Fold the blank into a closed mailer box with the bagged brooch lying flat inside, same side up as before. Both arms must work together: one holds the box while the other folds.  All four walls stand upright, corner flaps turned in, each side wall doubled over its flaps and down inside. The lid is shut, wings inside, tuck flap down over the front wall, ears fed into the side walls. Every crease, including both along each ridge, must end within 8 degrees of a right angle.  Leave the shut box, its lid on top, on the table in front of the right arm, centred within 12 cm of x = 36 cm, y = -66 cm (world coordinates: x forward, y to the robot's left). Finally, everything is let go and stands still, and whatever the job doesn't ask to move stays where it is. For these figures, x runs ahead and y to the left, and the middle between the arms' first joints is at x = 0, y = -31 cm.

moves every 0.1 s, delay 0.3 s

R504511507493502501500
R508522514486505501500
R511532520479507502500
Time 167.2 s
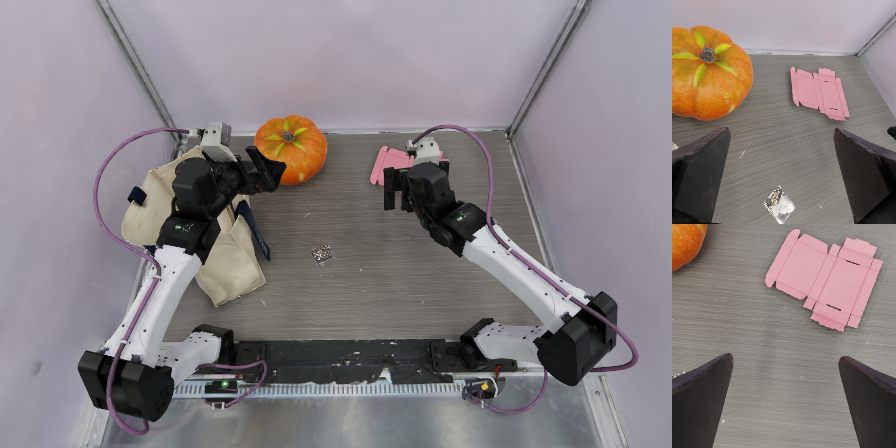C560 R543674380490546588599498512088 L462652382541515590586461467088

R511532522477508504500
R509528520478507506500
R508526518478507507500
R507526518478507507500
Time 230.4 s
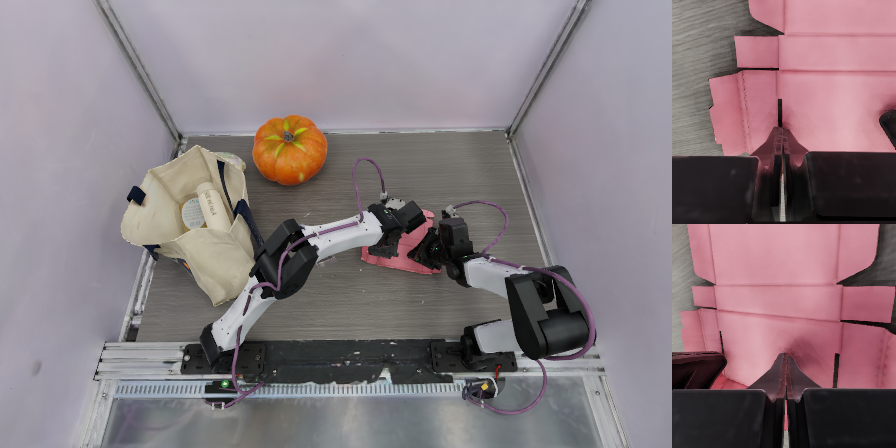C560 R552733364467572561582554482000 L530733365505593537598503481002

R506512489494500497500 L498498495497499500500
R506512489494500497500 L498498495497499500500
R506513489494500497500 L498498496
R505512489494500497500 L498498496
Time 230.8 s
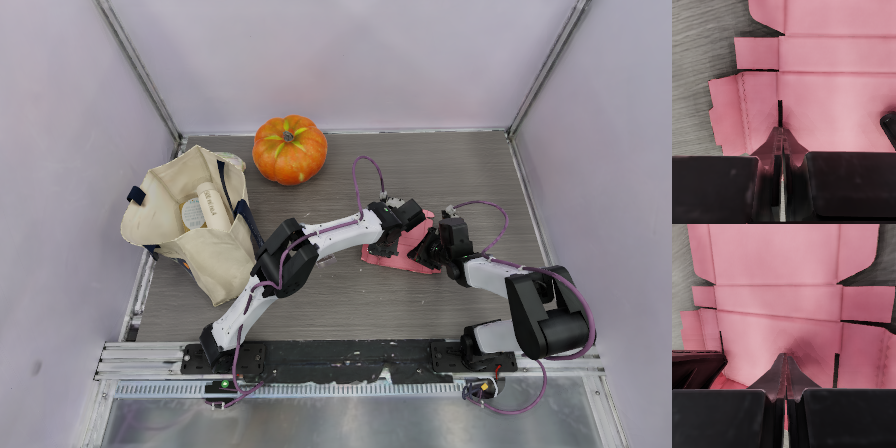C560 R552733364467572561582554482000 L530733365505593537598503481001

R506512489494500497500 L499498496
R506512489494500497500 L499499497
R506513489494500497500 L499499497
R505512489495500497500 L499500498
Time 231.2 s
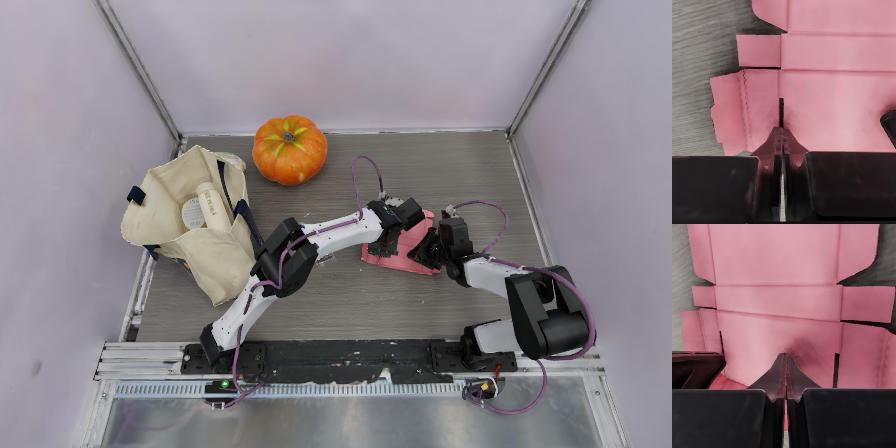C560 R552733364467572561582554482000 L530733364504594535598502482001

R505512489495500497500 L499500498
R506513489494500497500
R506513489494501497500
R506513489494501497500
R506512489494500497500
R506512489494500497500 L499500499500501500522
R506512489495500497500 L499500499500501500522
R506512489494500497500 L499499501500500500517
R506512489494500497500 L499499505
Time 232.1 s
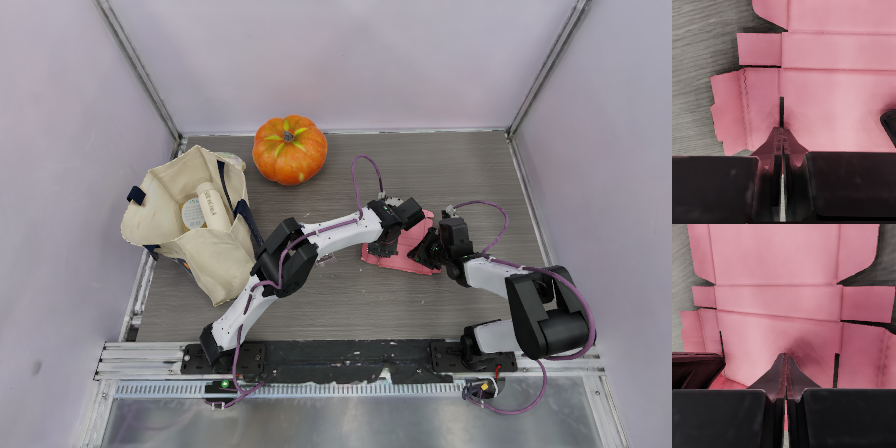C560 R552733364467572561582554482000 L530733363505594533598501482005

R506512489494500497500 L499499505503500501500
R506513489494500497500 L500499505503500500500
R506512489494500497500 L500498505503500500500
R506512489494500497500 L499499505503500500500
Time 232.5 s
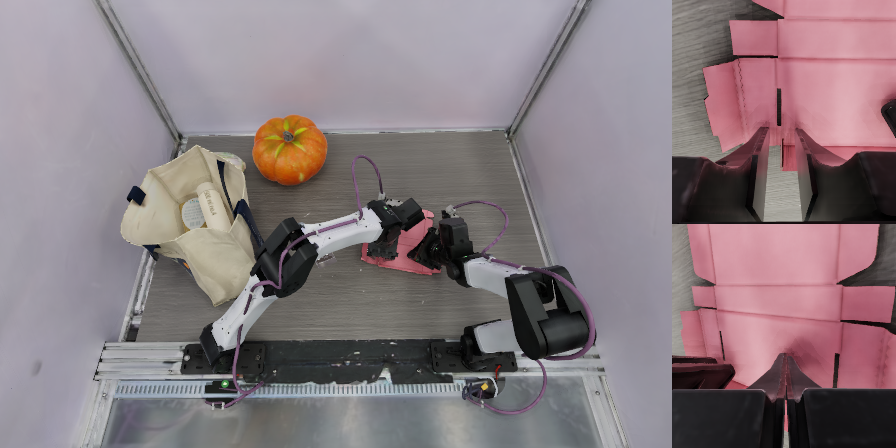C560 R552733364467572561582554482000 L530733362505595531598501482023

R505512489494500497500 L500499504503500500500
R505513489494500497500 L500499504
R505512489494500497500 L500498503
R506512489494500497500 L501498502
R506512489494500497500 L501498501
R506512489495500497500 L501497500
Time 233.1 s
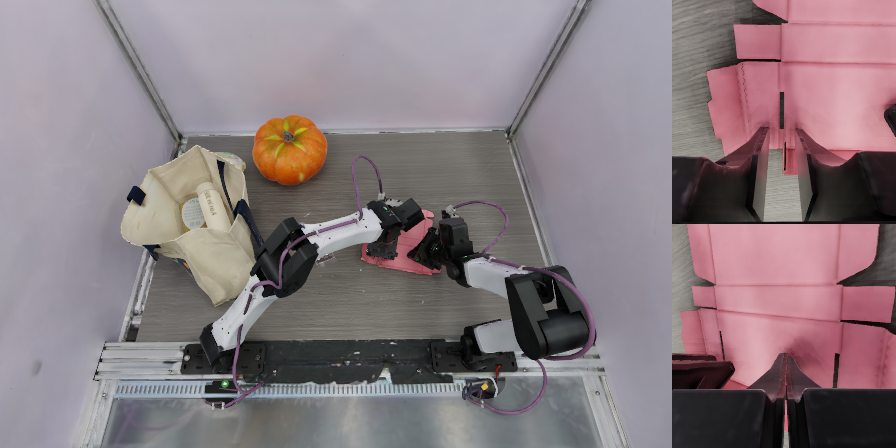C560 R552733364467572561582554482000 L530733363504594533598502482023

R506513489494500497500 L500497501
R506512489494500497500 L500497500
R506512489494500497500 L500497500
R506512489494500497500 L500498499
R506513489494500497500 L500498500
R506512489494500497500 L501498500
R505512489494500497500 L501498500
R505512489495500497500
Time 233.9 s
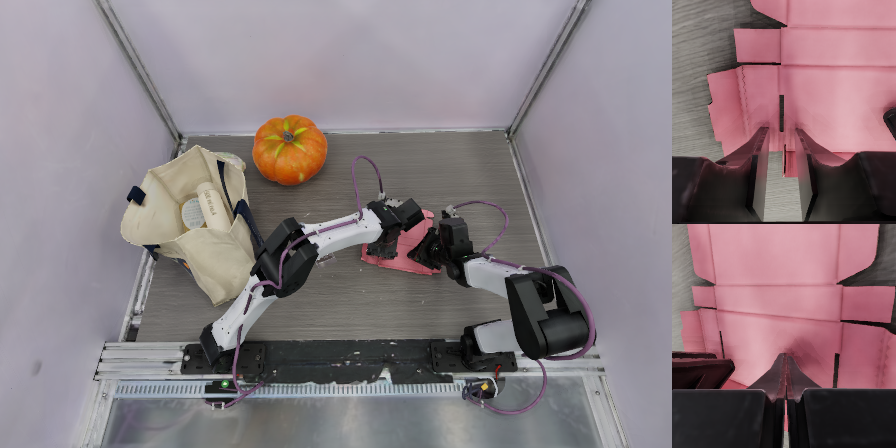C560 R552733364467572561582554482000 L530733363505594533598502482023

R505513489494500497500
R506512489494500497500
R506513489494501497500
R506513489494500497500
R506512489494500497500 L501497499504500499500
R506512489494501497500 L500495499509500498500
R506512489494500497500 L500493499513500498500
R506512489494500497500 L502491500516501497500
R506512489495501497500 L506490499521500495500
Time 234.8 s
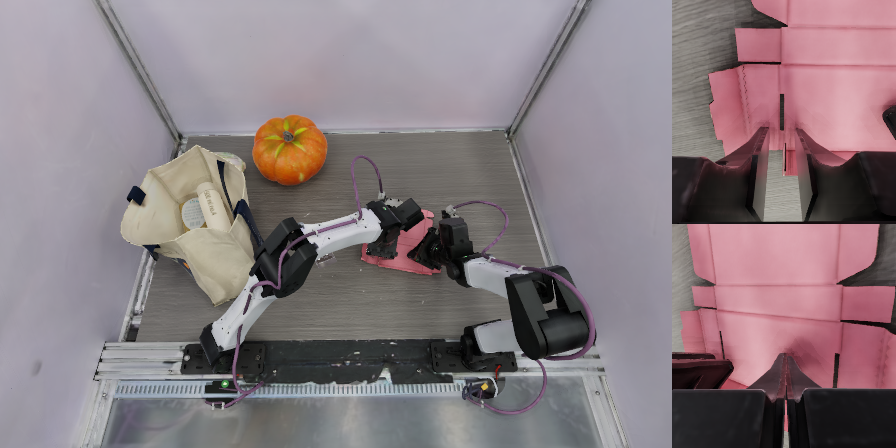C560 R552733364467572561582554482000 L529733363505594534598502482023

R506512489495500497500 L505492498524500494500
R506513489494500497500 L504494500522499495500
R506513489494501497500 L506495504519498494500
R506513489494500497500 L508496509516497494500
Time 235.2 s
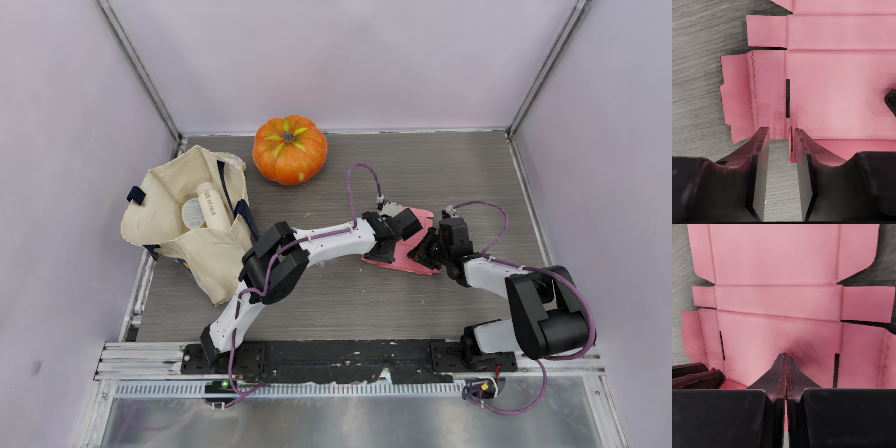C560 R552733364467572561582554482000 L528730361507588547598503480023

R506512489494500497500 L505499508514497496500
R506512489494500497500 L503500507510498497500
R506512489494500497500 L503500506507498498500
R506512489494500497500 L504499504504499498500
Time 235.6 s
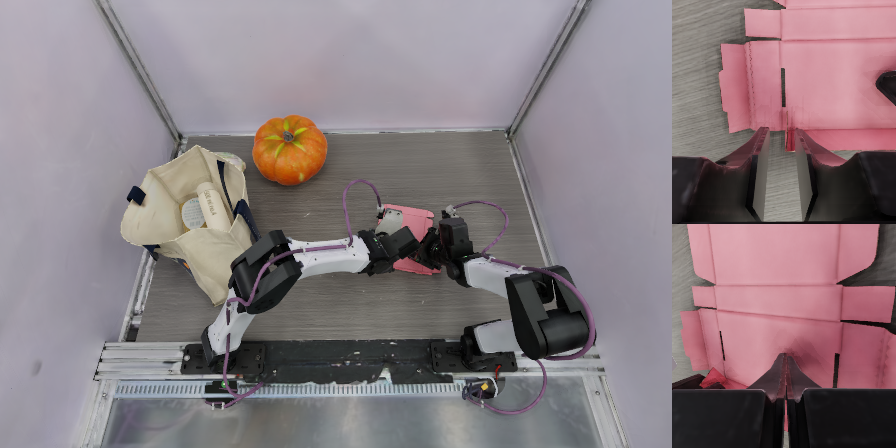C560 R552733364467572561582554482000 L528729359511579560598502479023

R506512489494500497500 L503499504503499499500
R505513489494500497500 L502500502
R505513489494500497500 L501501502
R505512489495500497500
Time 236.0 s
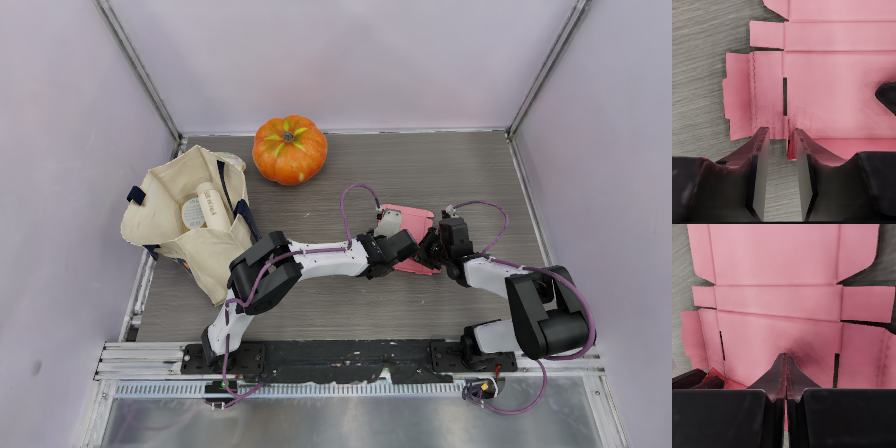C560 R552733364467572561582554482000 L529729360512576564598502481023

R506512489494500497500 L500503500
R506513489494500497500 L499503499
R506512489494501497500 L499503499
R506512489494500497500 L499504499
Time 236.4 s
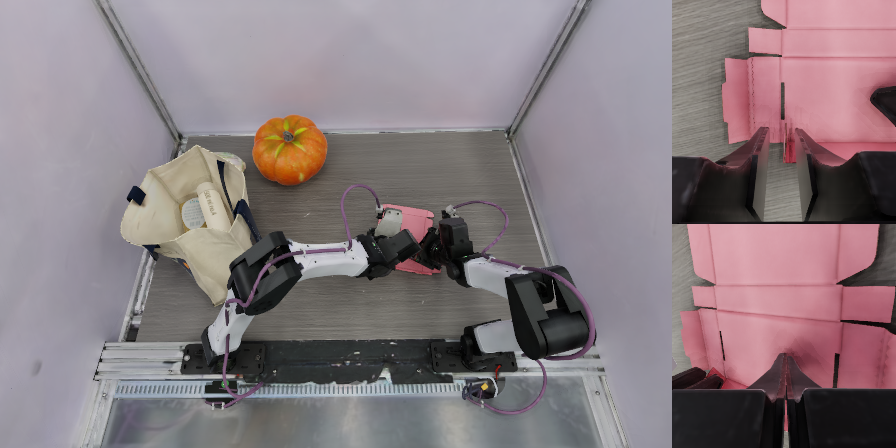C560 R552733364467572561582554482000 L529728361512574566598501481023

R506513489494500497500 L499504499
R506513489494501497500 L499503499
R506513489494500497500 L498503499
R506512489494500497500 L499503499
R506512489494501497500 L499503499
R506513489494500497500 L499503499
R506512489494500497500 L499503499
R506512489495500497500 L499503499
R506512489494500497500 L499503499
R505512489494500497500 L499503499
R506512489495500497500 L499503499
R506512489494500497500 L499503499
R506512489494500497500 L499502499
R506513489494500497500 L499502499
R505512489494500497500 L500502499500500500495
R506513489494500497500 L500502499500500500495
R506513489494500497500 L500502499500500500495
R506512489494500497500 L501500500500500500495
R505512489494500497500 L501500500500500500495
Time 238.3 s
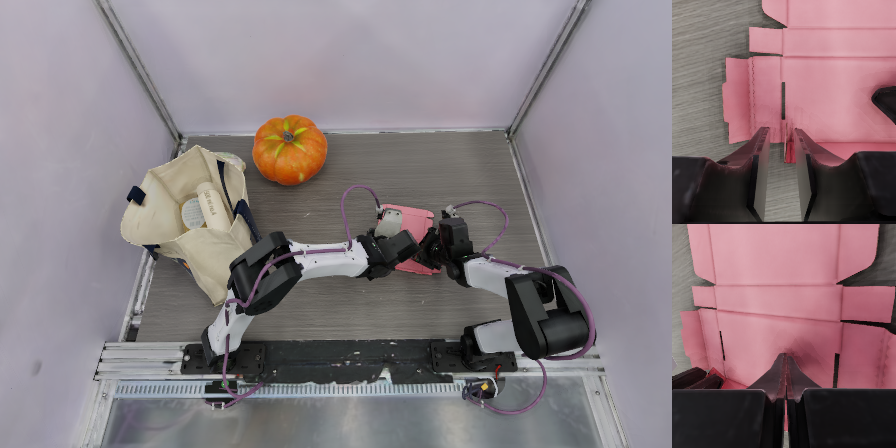C560 R552733364467572561582554482000 L529729361512574566598502481020

R505512489494500497500 L501500500500500500495
R506512489494500497500 L501500500500500500495
R506512489494500497500 L501500501500500500495
R506513489494500497500 L501500501500500500495
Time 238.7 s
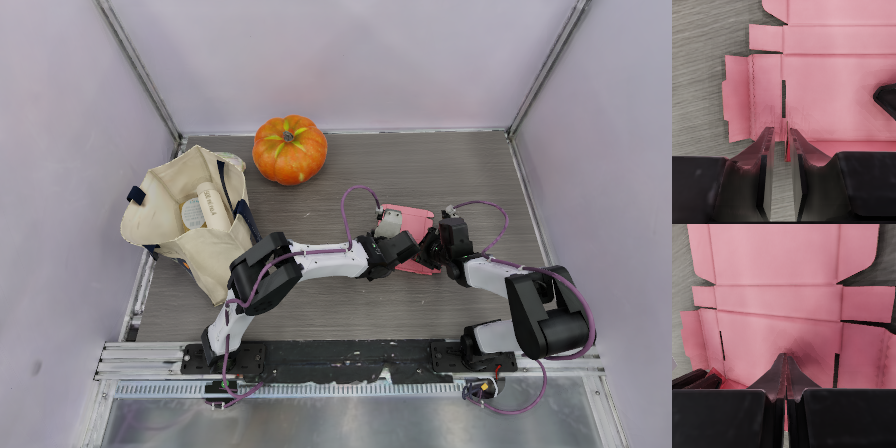C560 R552733364467572561582554482000 L529729361511574566598502481014

R506513489494500497500 L501500501500500500495
R506512489494500497500
R506512489494500497500
R505512489494500497500
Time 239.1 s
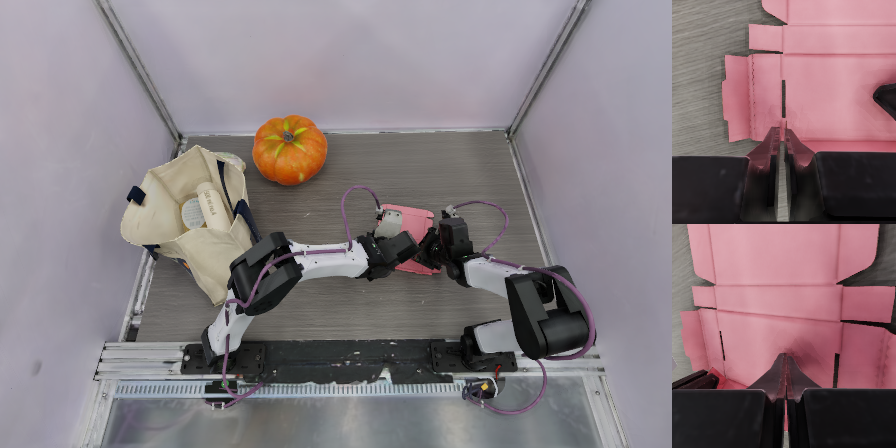C560 R552733364467572561582554482000 L529729361512574566598502481004

R505513489494500497500
R506512489494500497500 L500501502494499501500
R506512489494500497500 L501502503487499502500
R506512489495500497500 L502503503482500503500
R505512489494500497500 L502504502477500502500
R506513489494500497500 L501505502476499501500
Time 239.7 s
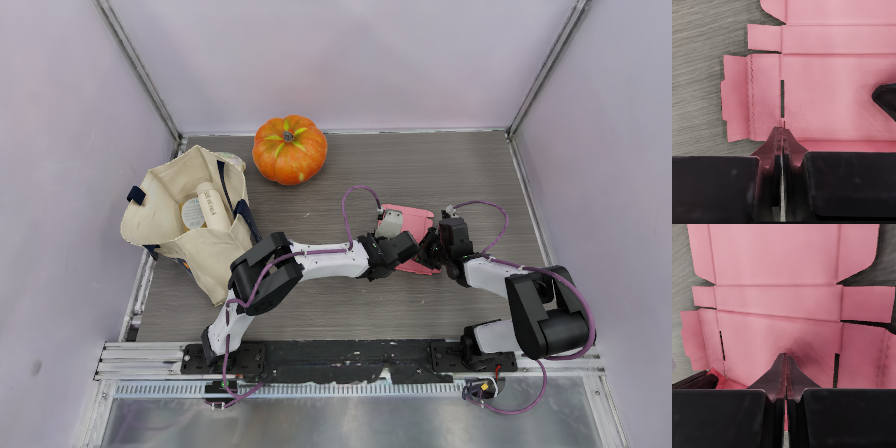C560 R552733364467572561582554482000 L529729361511575565598503481001

R506512489494500497500 L501505501476499501500
R506513489494501497500 L501505501476499501500
R506512489494500497500 L501506501476499501500
R506512489494500497500 L501506500476499501500
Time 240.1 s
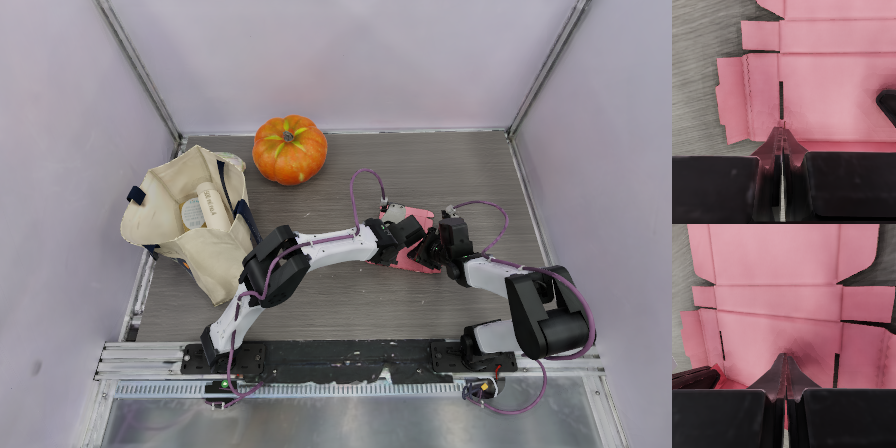C560 R552733364467572561582554482000 L530730362505588547598505480001

R506512489494501497500 L501506500476499501500
R506513489494500497500 L501506500477500501500
R506513489494500497500 L501506499477500501500
R506512489494501497500 L501504498483500500500
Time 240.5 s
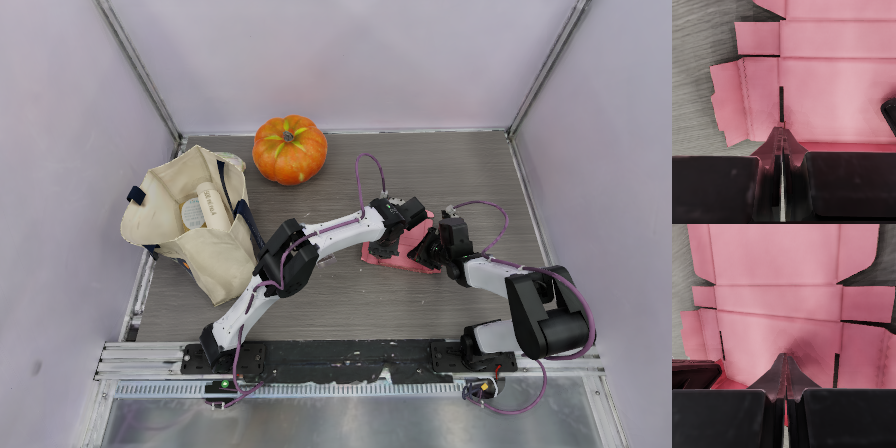C560 R552733364467572561582554482000 L530731363501596530598504481001

R505512489494500497500 L501502498489500499500
R506512489494500497500 L501501498494500498500
R506512489494501497500 L501500498496500498500
R506512489494500497500 L501500498497500498500
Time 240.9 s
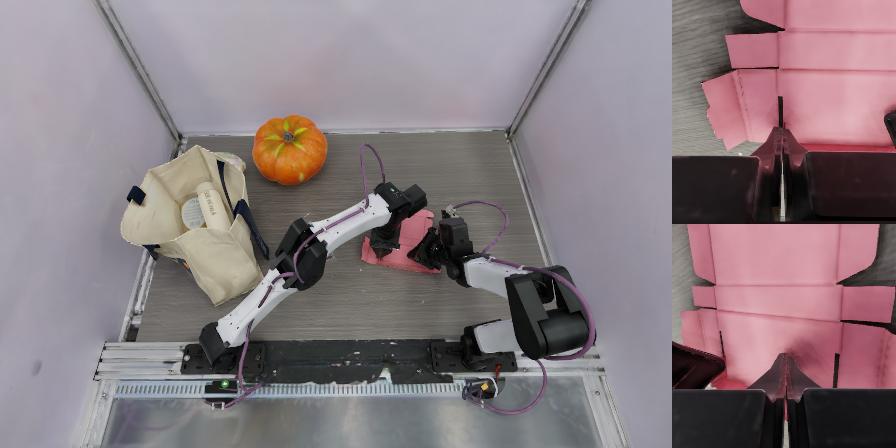C560 R552733364467572561582554482000 L530733363498599511598504480001

R506512489494500497500 L501500498497500498500
R506513489494501497500 L501500498497500498500
R506512489494500497500 L501499498497500498500
R506512489494500497500
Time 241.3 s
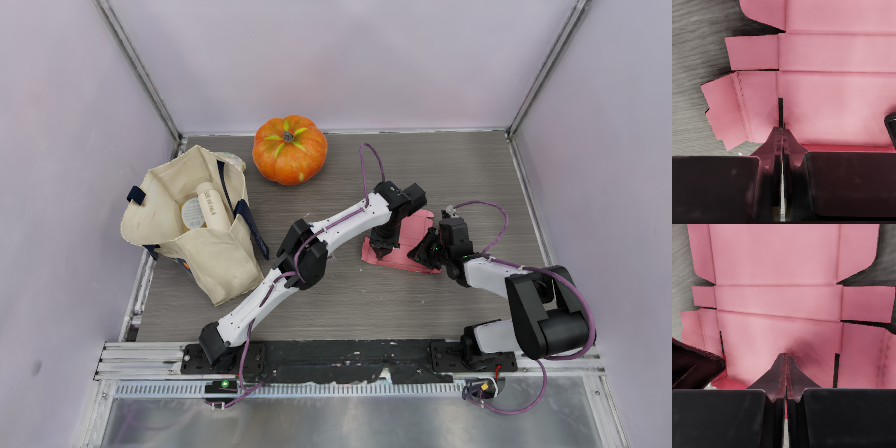C560 R552733364467572561582554482000 L530733363498599510598504481001

R506512489494501497500
R506512489494500497500
R506512489494500497500
R506512489494500497500
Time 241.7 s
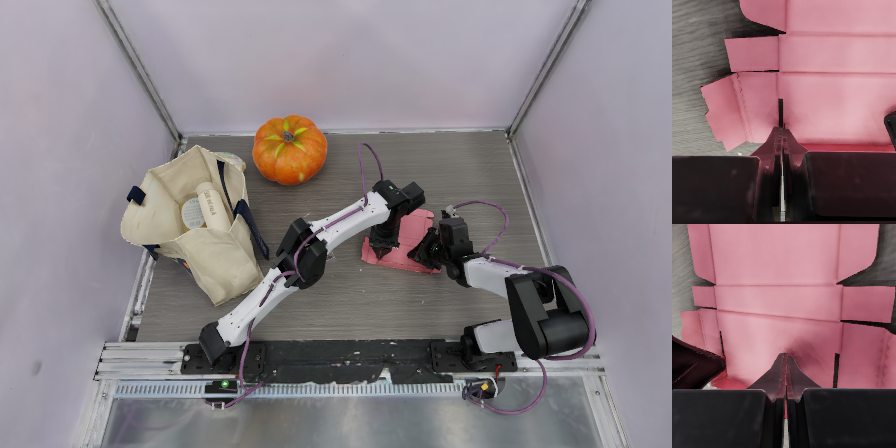C560 R552733364467572561582554482000 L530733363499600508598502481001

R506512489494500497500
R505513489494500497500 L500499499500500500522
R506513489494500497500 L501499499500500500522
R505512489494500497500 L500499500500500500518
R506512489494500497500 L499500501
R506512489494500497500 L498500502
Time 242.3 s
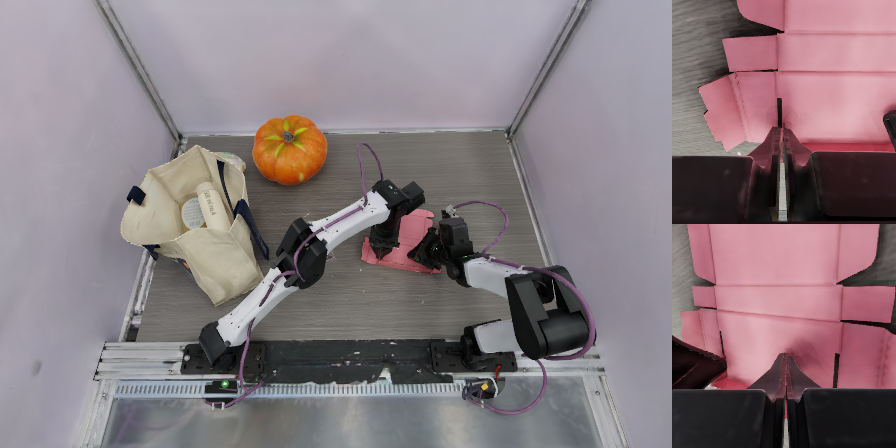C560 R552733364467572561582554482000 L531733363501600506598500481021

R506512489494500497500 L498500502
R506512489494500497500 L498500501
R505512489494500497500 L498500501
R506512489494500497500 L498500501
R506512489494500497500 L498500501
R506512489494500497500 L498500501
R505512489494500497500
R505512489494500497500
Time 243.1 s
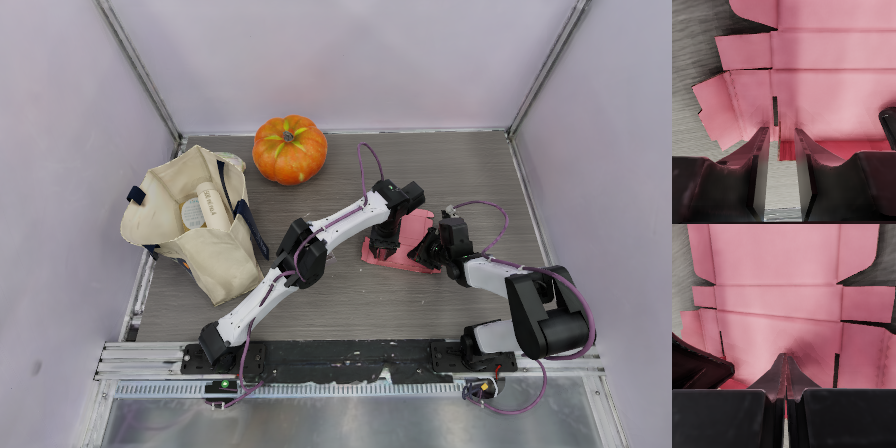C560 R552733364467572561582554482000 L531733363501600506598500481022

R506512489494500497500
R506512489494500497500
R506513489494500497500 L499496500501500500510
R506512489494500497500 L499492501502499500510
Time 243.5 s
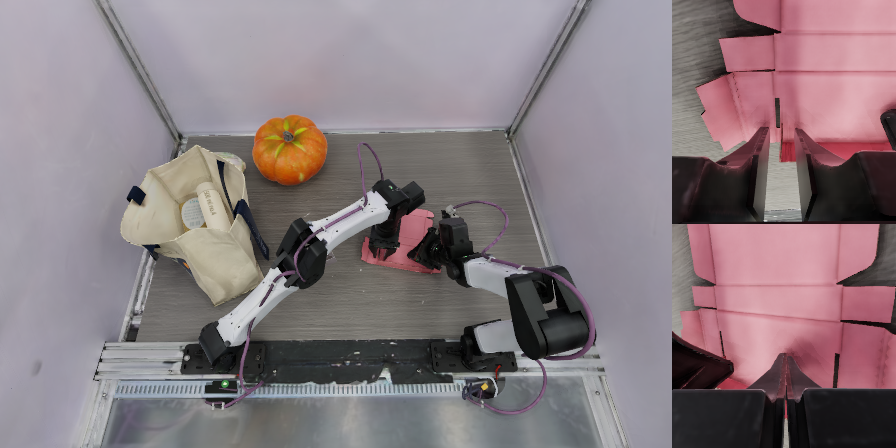C560 R552733364467572561582554482000 L531733363500600507598501481022

R506513489494500497500 L499484502503499499508
R506513489494500497500 L499476503504499499500
R505512489494500497500 L499467508507500498500
R505512489494500497500 L499458512511500496500
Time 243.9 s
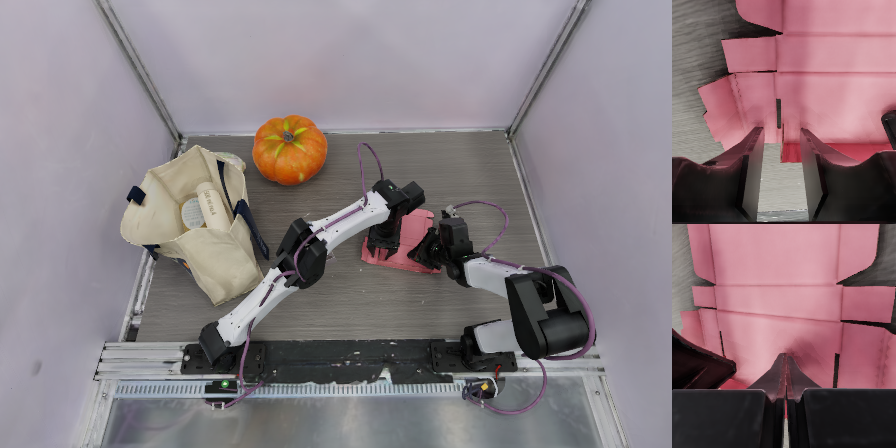C560 R552733364467572561582554482000 L530733363500600508598501481032

R505512489494500497500 L501459519514499490500
R506512489494500497500 L501461524515499484500
R506513489494501497500 L504464529517499478500
R506512489494501497500 L510467538519498473500
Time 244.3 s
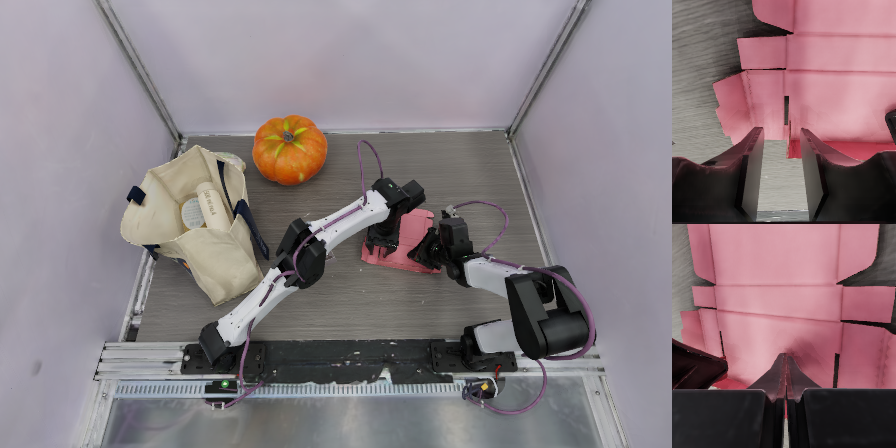C560 R552733364467572561582554482000 L529731364498599511598504481032

R506512489494500497500 L513476543518498473500
R506513489494501497500 L514484541516498474500
R506513489494501497500 L517486531512499479500
R506512489494500497500 L516487525511500481500
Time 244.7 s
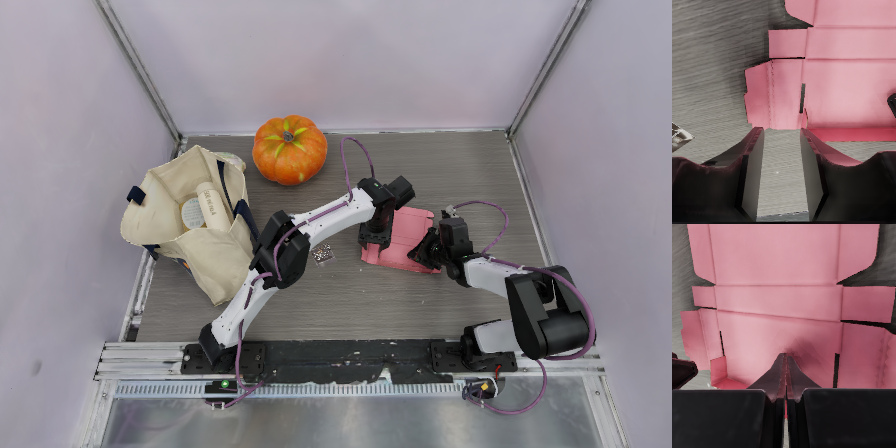C560 R552733364467572561582554482000 L525726367508598520598496482032

R506512489494501497500 L517484523510501482500
R506513489494501497500 L514482522510501482500
R506512489494500497500 L512478520509500484500
R506512489494501497500 L511477521509500485500
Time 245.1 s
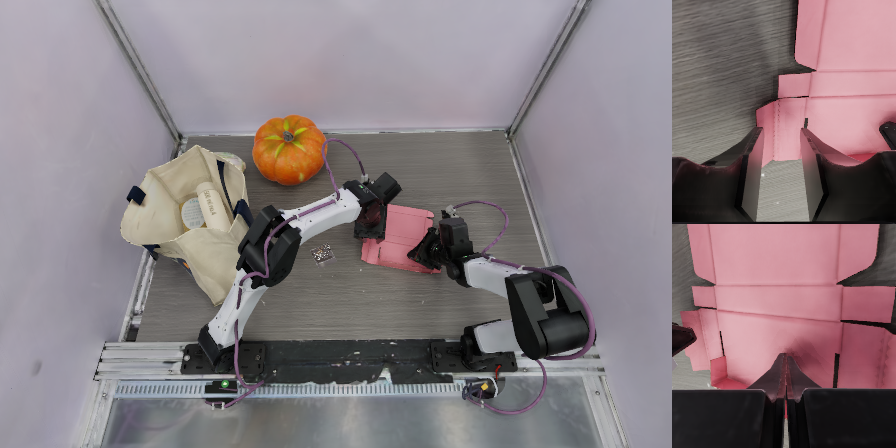C560 R552733364467572561582554482000 L525729373518594528598486484032

R506512489494501497500 L511476520509500485500
R506513489494501497500 L510478519509500485500
R506513489494501497500 L508480518509500485500
R506512489494501497500 L508479518508500486500
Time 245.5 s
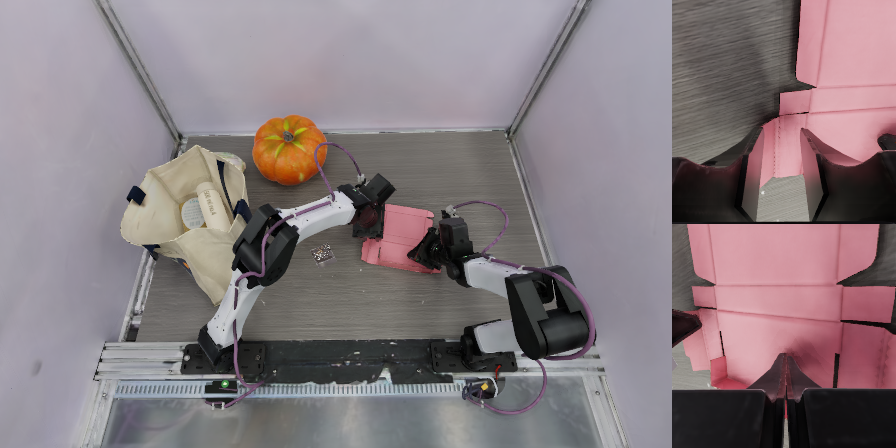C560 R552733364467572561582554482000 L525731377525591532597479485032

R506513489494501497500 L510476516507501488500
R506513489494501497500 L511474515507501489500
R506513489494501497500 L511474512506502490500
R506512489494501497500 L510474510506502491500
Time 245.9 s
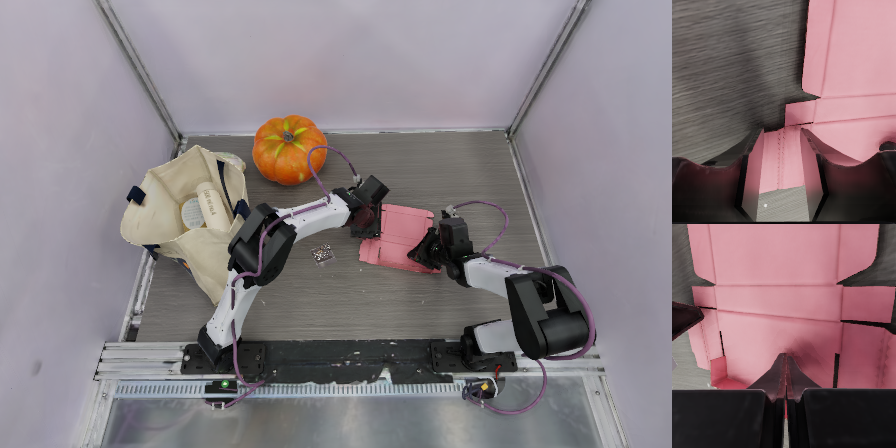C560 R552733364467572561582554482000 L525732378528590534596475486032

R506512489494501497500 L509475509505502491500
R506512489494501497500 L508475509505501492500
R506512489494501497500 L507477509505501492500
R506513489494501497500 L505484507504501495500
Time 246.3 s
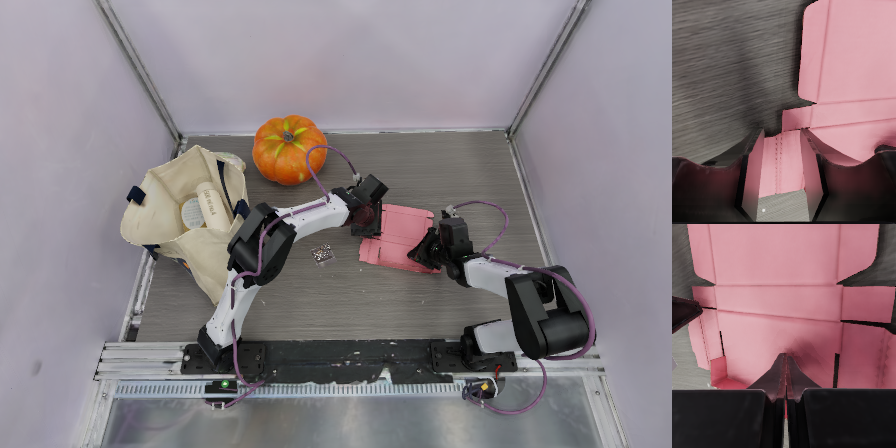C560 R552733364467572561582554482000 L525732379530588535595473485032

R506512489494501497500 L503494503502501497500
R506512489494501497500 L501503500
R506512489494501497500 L499508497
R506512489494501497500 L498507498
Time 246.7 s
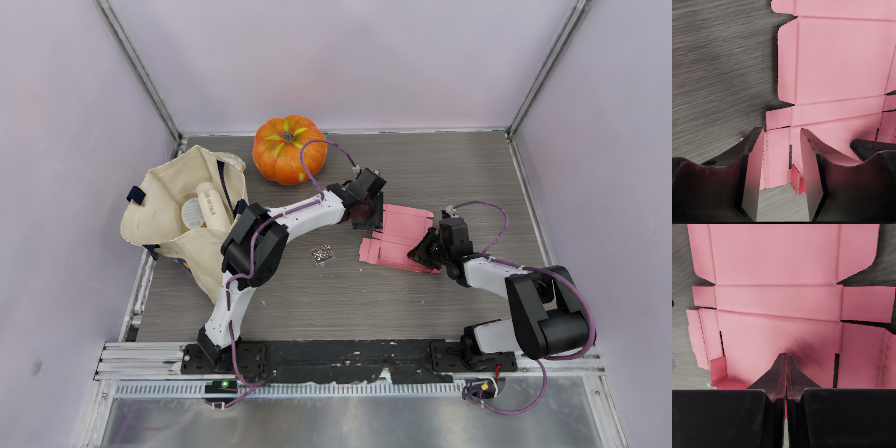C560 R552733364467572561582554482000 L528724382537584540593467483032

R506513489494501497500 L498506498
R506512489494501497500 L499505499
R506512489494501497500 L499505499
R506512489494501497500 L499505499
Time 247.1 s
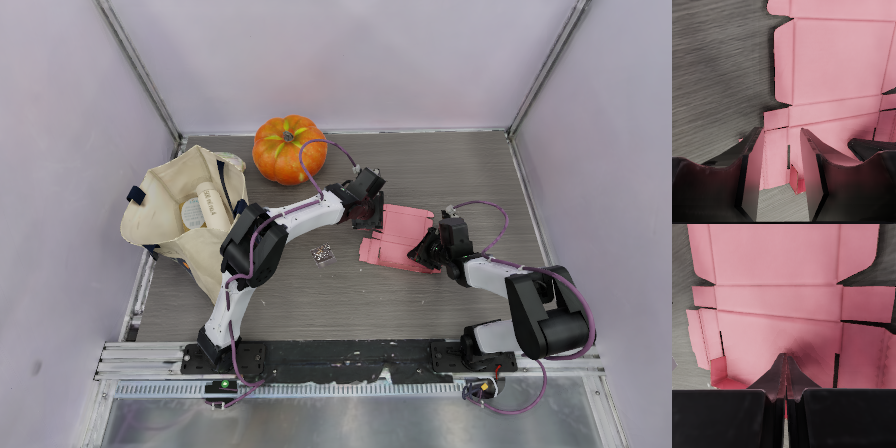C560 R552733364467572561582554482000 L528724382538584539592466482032

R506513489494501497500 L499505499
R506512489494501497500 L499504499
R506512489494501497500 L499504499
R506512489494501497500 L499504499
R506513489494501497500 L499504499
R506513489494501497500 L499504499
R506512489494501497500 L499504499
R506512489494500497500 L499504499
R506512489494501497500 L499504499
R506513489494501497500 L499507500
R506512489494500497500 L500510500
R506512489494501497500 L500510501
R506512489494501497500 L501509502
R506512489494500497500 L502507504
R506513489494501497500 L503505505
